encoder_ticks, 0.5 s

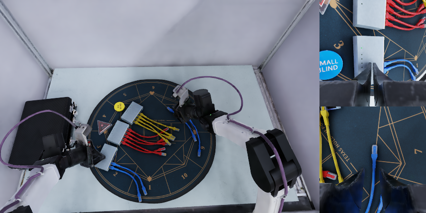R joints 23 121 74 7 -23 -17, 461 -46 38, 49 64 -59, 78 -62 -1, 27. L joints 16 80 32 -17 43 14, 257 267 45, 49 -58 -66, -27 -81 51, 0. Camera 63 48 837, 47 -2 -88, 0 -100 2
2311,3430,2893,2124,1788,1852,27,2231,2961,2408,1854,2537,2211,0

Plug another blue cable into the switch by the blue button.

2315,3465,2901,2155,1798,1854,28,2227,2965,2398,1813,2490,2213,0
